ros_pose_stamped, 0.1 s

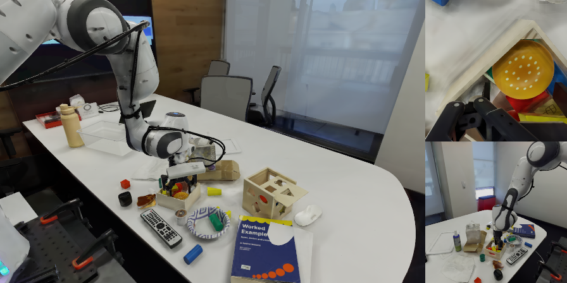R 557 5 46, -1 1 -100, -87 50 2, 73. Camera 34 -595 659, 70 57 -43, 63 -78 -1
pose: {position: {x: 0.5569, y: 0.0053, z: 0.0457}, orientation: {x: 0.502, y: -0.865, z: -0.008, w: 0.001}}
gripper: {position: 0.0730}

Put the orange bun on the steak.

pose: {position: {x: 0.5541, y: 0.0031, z: 0.0426}, orientation: {x: 0.501, y: -0.865, z: -0.001, w: 0.002}}
gripper: {position: 0.0721}
